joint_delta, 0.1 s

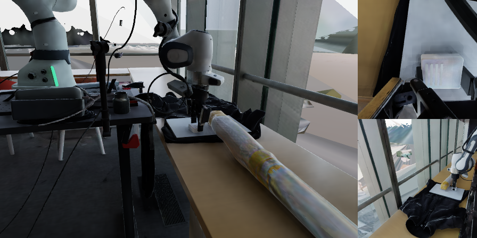R joints -35 49 9 -114 -15 162 -26, 518 -234 36, 0 3 -100, -18 98 3, 50. Camera 243 -1041 357, 23 92 -32, 97 -24 1

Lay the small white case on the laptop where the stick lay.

R514508484518494499508460
